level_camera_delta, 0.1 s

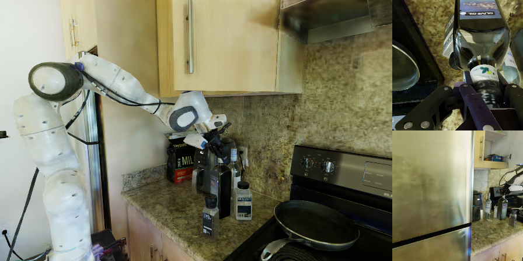R 117 255 838, 41 88 23, -49 0 87, 32. Camera 546, 0 14 99, 100 1 0

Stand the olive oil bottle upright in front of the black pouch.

R467499533500491500468
